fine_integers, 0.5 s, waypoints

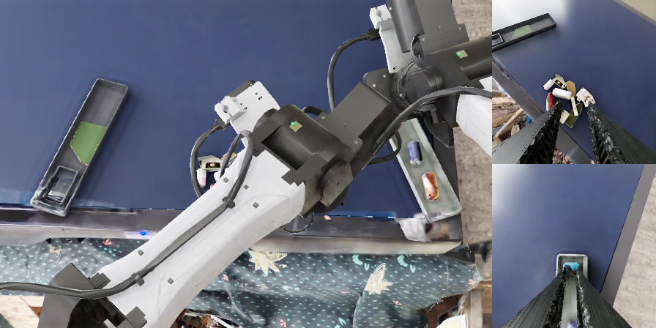R 545 -121 133, 49 15 -86, 29 -96 0, 16. L 436 51 165, 57 36 -74, 60 -80 8, 40. Camera -15 21 940, 50 5 -87, 1 -100 -5
54514,-12092,13347,-29167,-4365,-8143,1582,43636,5097,16505,-26283,-9229,-10561,4005

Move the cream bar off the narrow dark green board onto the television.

54514,-12092,14147,-29052,-4545,-8231,3082,43636,5097,16505,-26345,-9293,-10597,4004
